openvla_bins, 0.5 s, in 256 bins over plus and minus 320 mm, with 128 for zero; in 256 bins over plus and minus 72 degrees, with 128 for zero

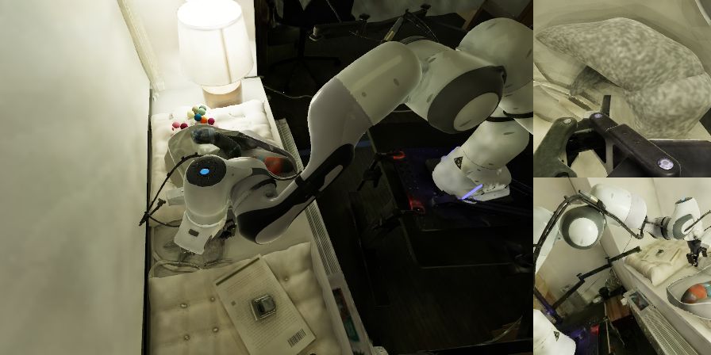R -163 193 739, -16 60 78, 90 -23 36, 78. Camera 756, 0 -55 -84

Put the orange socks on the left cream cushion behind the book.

128 128 128 128 128 128 226
